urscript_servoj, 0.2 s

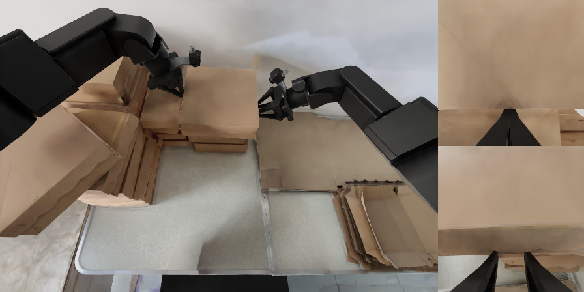R joints -43 25 40 -56 -30 71 18, 600 -89 247, 4 84 -54, 100 -6 -1, 30. L joints 63 -29 -66 63 59 -62 -64, 618 134 295, 0 -35 -94, -100 3 -1, 0. Torso joints 20. Base. Camera 218 25 692, 50 0 -86, 0 -100 0
servoj([-0.7592, 0.4352, 0.7033, -0.9816, -0.5158, 1.2426, 0.3214]) # right
rq_move(179) # right
servoj([1.0914, -0.5094, -1.1462, 1.1030, 1.0270, -1.0838, -1.1138]) # left
rq_move(255) # left
set_torso([0.020])
set_base([0.000, 0.000, 0.0000])

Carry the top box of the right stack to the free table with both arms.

servoj([-0.7644, 0.4343, 0.7040, -1.0085, -0.5597, 1.2482, 0.3633]) # right
rq_move(177) # right
servoj([1.0921, -0.4993, -1.1482, 1.1319, 1.0666, -1.0749, -1.1339]) # left
set_base([0.000, 0.000, 0.0005])
